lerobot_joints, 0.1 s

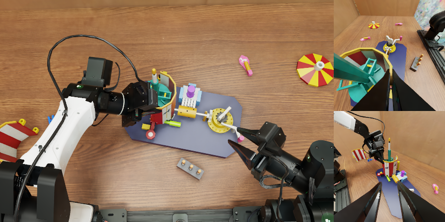R joints 1 22 30 -34 -46 -18, 183 -127 254, 62 72 -30, 76 -65 -1, 33. L joints -10 90 59 -40 56 68, 286 59 165, 3 -85 -52, -100 -4 1, 4. Camera 30 36 886, 33 -1 -94, -2 -100 0
{"right_j1.pos": 0.6, "right_j2.pos": 21.7, "right_j3.pos": 30.3, "right_j4.pos": -33.9, "right_j5.pos": -46.0, "right_j6.pos": -18.1, "right_grip.pos": 36, "left_j1.pos": -10.0, "left_j2.pos": 90.3, "left_j3.pos": 58.7, "left_j4.pos": -40.0, "left_j5.pos": 56.2, "left_j6.pos": 68.3, "left_grip.pos": 4}

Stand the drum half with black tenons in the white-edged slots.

{"right_j1.pos": 0.6, "right_j2.pos": 21.7, "right_j3.pos": 30.3, "right_j4.pos": -33.9, "right_j5.pos": -46.0, "right_j6.pos": -18.1, "right_grip.pos": 37, "left_j1.pos": -9.8, "left_j2.pos": 90.4, "left_j3.pos": 58.2, "left_j4.pos": -39.5, "left_j5.pos": 56.2, "left_j6.pos": 68.7, "left_grip.pos": 0}
